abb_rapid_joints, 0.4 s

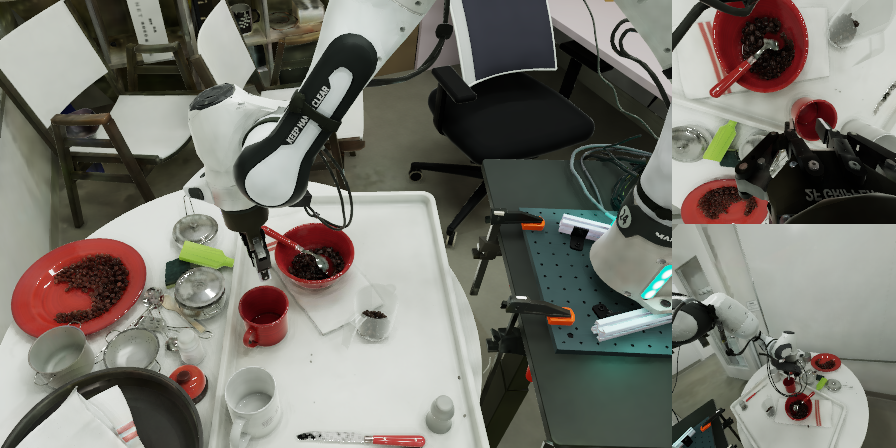R joints -15 50 11 -98 -6 140 -27, 624 -30 139, -11 10 -99, -43 89 13, 36. Camera 461 573 875, 3 -70 -71, -100 -5 0
MoveAbsJ [-14.8,49.8,11.5,-98.3,-6.2,140.1,-27.1], vmax, fine, tool0;
g_MoveTo 35.8;

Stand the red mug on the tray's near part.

MoveAbsJ [-15.6,49.6,13.3,-99.5,-7.1,142.5,-32.2], vmax, fine, tool0;
